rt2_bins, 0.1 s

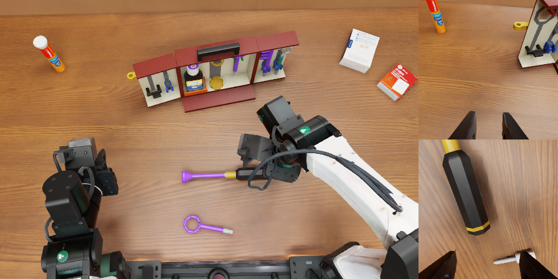R 248 -124 111, 13 4 -99, 96 -24 11, 53. L 249 273 192, 85 5 -52, 8 -100 2, 21. Camera 31 36 919, 32 -1 -95, -3 -100 0

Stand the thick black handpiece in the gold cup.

0 127 134 124 123 135 137 111 128 128 127 128 129 128 203
